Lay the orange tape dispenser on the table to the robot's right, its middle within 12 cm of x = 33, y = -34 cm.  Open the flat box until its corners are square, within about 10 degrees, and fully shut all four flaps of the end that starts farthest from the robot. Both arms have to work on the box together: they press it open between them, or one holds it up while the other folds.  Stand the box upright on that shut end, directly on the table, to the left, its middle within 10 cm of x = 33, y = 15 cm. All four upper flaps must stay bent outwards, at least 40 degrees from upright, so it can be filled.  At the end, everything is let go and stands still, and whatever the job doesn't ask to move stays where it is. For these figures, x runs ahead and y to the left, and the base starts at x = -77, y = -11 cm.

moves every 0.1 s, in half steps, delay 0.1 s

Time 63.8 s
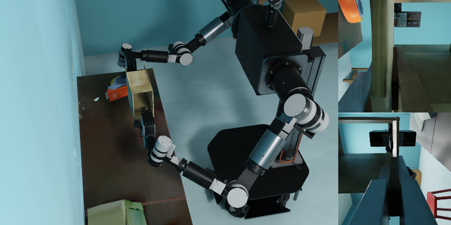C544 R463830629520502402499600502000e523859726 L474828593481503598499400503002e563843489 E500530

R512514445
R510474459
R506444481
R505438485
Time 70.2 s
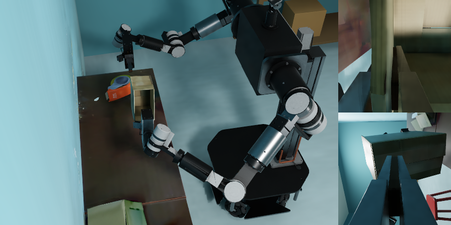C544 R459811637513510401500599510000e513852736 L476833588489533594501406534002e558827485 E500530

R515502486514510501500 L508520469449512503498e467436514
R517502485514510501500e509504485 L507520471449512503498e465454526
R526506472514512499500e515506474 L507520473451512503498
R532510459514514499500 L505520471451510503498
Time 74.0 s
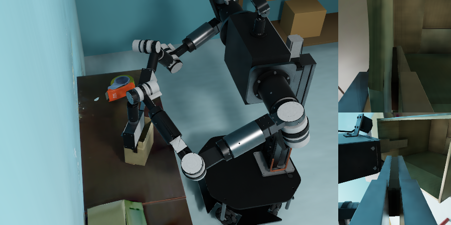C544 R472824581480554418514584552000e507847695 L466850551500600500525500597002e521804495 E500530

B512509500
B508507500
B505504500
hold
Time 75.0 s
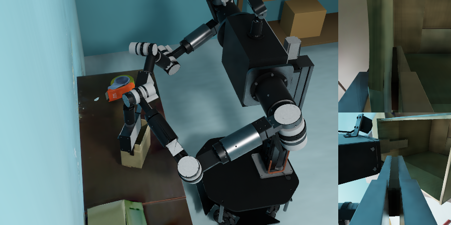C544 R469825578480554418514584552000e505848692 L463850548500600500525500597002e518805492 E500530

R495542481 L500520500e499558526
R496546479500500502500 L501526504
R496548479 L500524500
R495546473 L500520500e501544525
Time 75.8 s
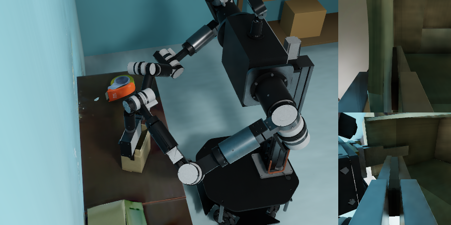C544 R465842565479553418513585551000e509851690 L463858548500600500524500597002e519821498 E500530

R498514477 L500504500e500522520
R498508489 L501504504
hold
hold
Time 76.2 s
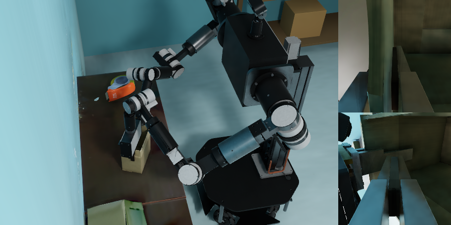C544 R464845561480553418513585552000e510850688 L463859548500600500524500597002e519824500 E500530

hold
R487500504
R474502507
R457504510
R444504514 L500502500
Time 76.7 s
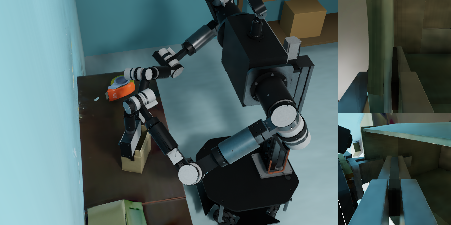C544 R460846562480553418513585552000e508849689 L463859548500600500524500597002e519824500 E500530

R448506515 Le499512516
R453508514 Le499514518
R466506508
R478506506
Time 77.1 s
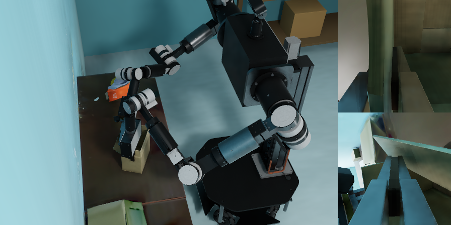C544 R450847564480553418513585552000e505846690 L463859548500600500524500597002e519826502 E500530

R511502498
R536496491
R570494483 Le499508514
R598492476 Le499510516
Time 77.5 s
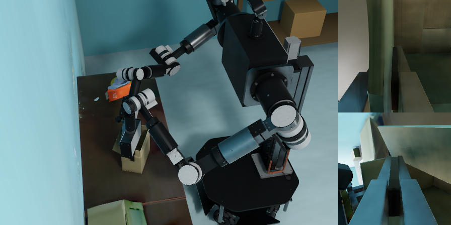C544 R454847563479553418513585552000e506847690 L463859548500600500524500597002e519826502 E500530

R594494475
R581496479
R566502482
R556508484
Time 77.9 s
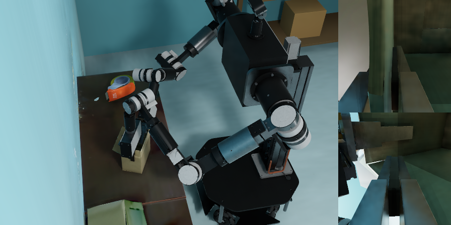C544 R473846559479553418513585552000e513852687 L463859548500600500525500597002e519827503 E500530

R538510491
R523508494e494504509 Le499510516
R499502504502500498500e476488510 Le499510518
R473500515509500498500
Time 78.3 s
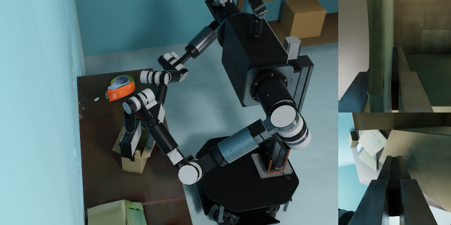C544 R480848557480554418513584552000e514853686 L463859548500600500524500597002e520828504 E500530

R446496528517500495500
R428492537522500494500
R442490528515500497500
R462492519511500498500
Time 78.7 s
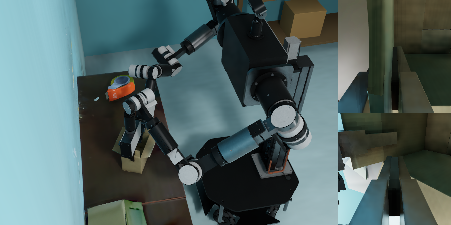C544 R469847563482564425516577562000e507845686 L463859548500600500524500597002e520828505 E500530

R484498517 Le499508516
R499498516 Le499510518
R506502532
R512504545e507538526
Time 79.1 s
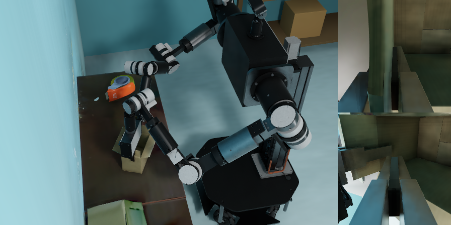C544 R466847567483567428517574565000e504843688 L463859548500600500524500597002e520829506 E500530

R511504549e509540526
R511504551
R507510538494500501500
R504518523489500504500
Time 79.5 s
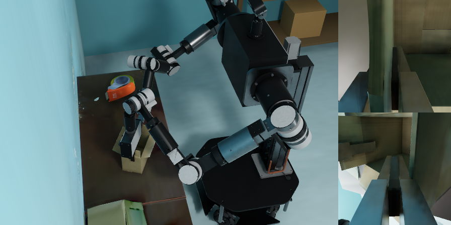C544 R469847577483567428517574565000e505849693 L463859548500600500524500597002e520830506 E500530

R501528506485500505500
R498534489479500504500 Le499508516
R500528492483500503500 Le499508518
R501520496492500500500
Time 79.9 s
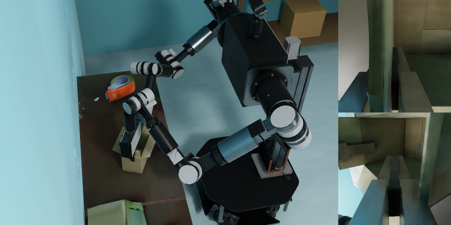C544 R469852578480555419513583554000e510861700 L463859548500600500524500597002e520830507 E500530

R500510498
Re492500509
Re492498509
hold
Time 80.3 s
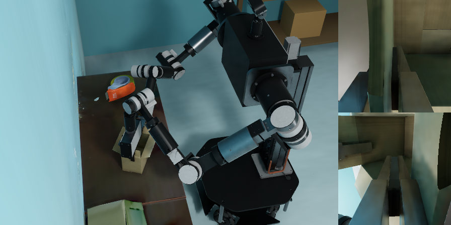C544 R469854577481553418513585552000e512863702 L463859548500600500524500597002e520831507 E500530

hold
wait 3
L500500498498500498534
L500500498498500498534
L500498498500500500515
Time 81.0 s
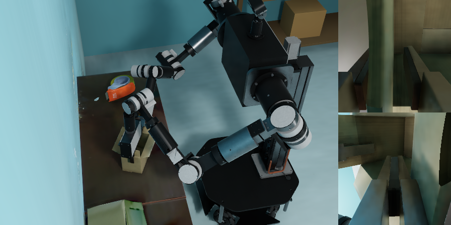C544 R469854577480553418513585552000e511863702 L463859548500600500524500597028e520830508 E500530

hold
hold
hold
L496486499
L494474499
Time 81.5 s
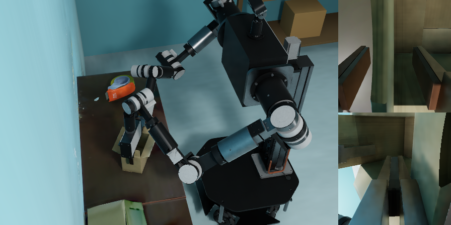C544 R469854577480553418513585552000e511863702 L463858548500600500524500597035e519830508 E500530

L491454496
L487438493
L486458475
L486484457e500492490
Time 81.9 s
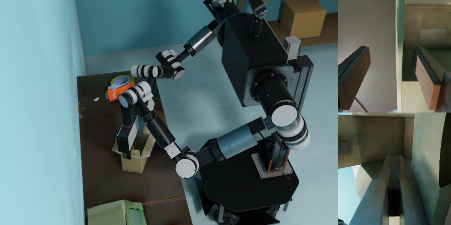C544 R469854578480553418513585552000e511863702 L461849546501600500525500597035e517824509 E500530

L487500453e504504489
L488510455
L493510464
L494508477
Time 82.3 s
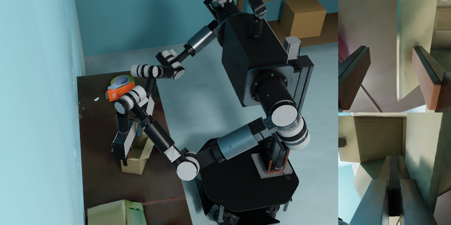C544 R469854578480553418513585551000e511863703 L458849537500600500525500597035e518823505 E500530

L498504489
hold
hold
hold
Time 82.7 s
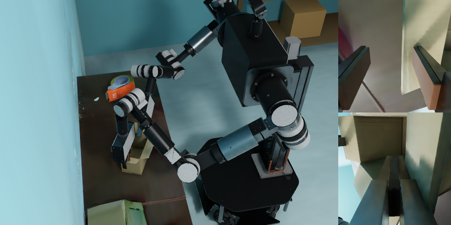C544 R469854578480553418513585551000e511863702 L458850535500600500525500597035e518823504 E500530

R502484502 L498488498
R501470504 L498476498
R504446513 L505458497504498503500
R506428522502500500500 L509444494507494505500
R502426543508500500500 L522450490518484514500e512528492
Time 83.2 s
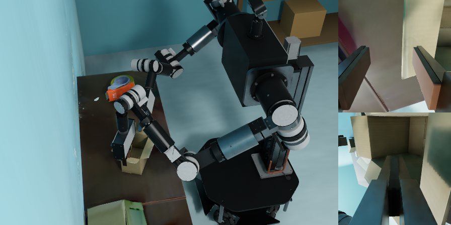C544 R470846580481554418514584552000e508860702 L459843534499600502523498597035e518822503 E500530

R500428563511500498500 L537458487528478522500e527564487
R498434565511502498500 L541468487530478524500
R496442562513502498500 L539472485530476522500
R498458544509500498500 L528482489522484514500
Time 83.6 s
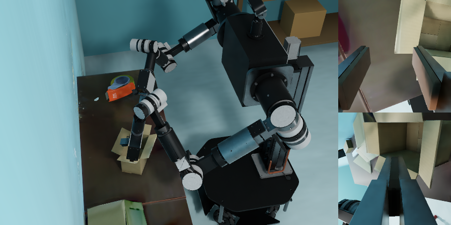C544 R470832594481562424516579560000e500851702 L466833531482596521509481598035e522831501 E500530

R499470526e496484489 L517490495513490508500
R500486512e504496489 L509494498505494505500
hold
hold
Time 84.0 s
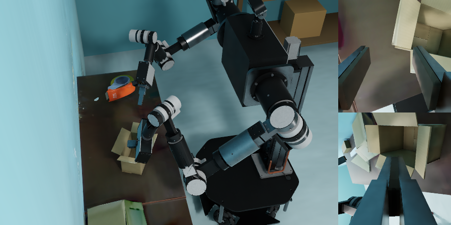C544 R470827598482564425516577562000e497847702 L470831530474593527504473596035e525836500 E500530

hold
hold
hold
hold
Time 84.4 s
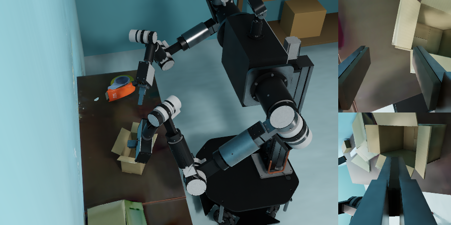C544 R470827598482564425516577562000e497847702 L470831530474593527504473596035e525836500 E500530

hold
hold
hold
hold
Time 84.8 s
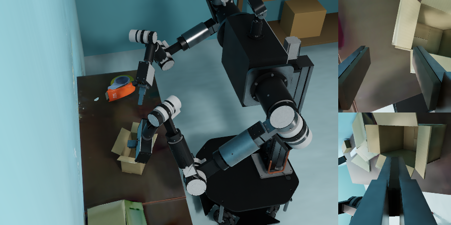C544 R470827598482564425516577562000e497847702 L470831530474593527504473596035e525836500 E500530

hold
hold
hold
hold
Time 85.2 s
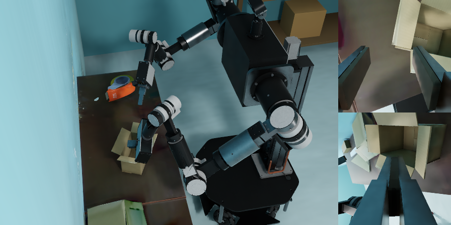C544 R470827598482564425516577562000e497847702 L470831530474593527504473596035e525836500 E500530

done
